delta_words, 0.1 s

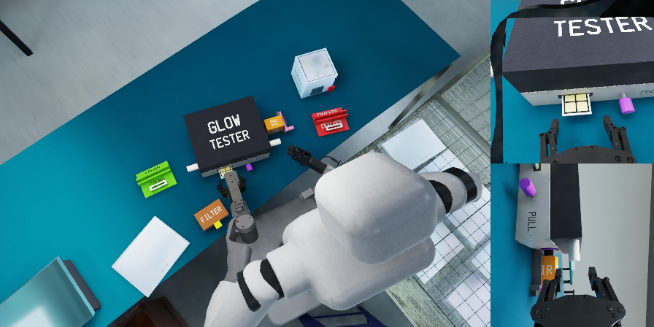R 177 1150 378, -84 3 54, -1 -100 4, 41. L -46 1201 277, -23 61 76, 95 -2 30, 68. Camera 1263, 1 96 27, 100 -1 0

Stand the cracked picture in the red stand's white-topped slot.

R right 0 tipaway 0 open 1 L left 4 up 2 tipaway 0 open 1
